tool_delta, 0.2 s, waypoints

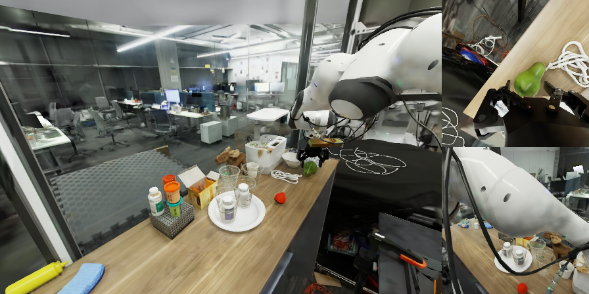R 455 455 809, 0 100 -6, -100 0 5, 82. Camera 488, -2 37 93, 100 4 0

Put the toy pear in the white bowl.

R497500501499499500500
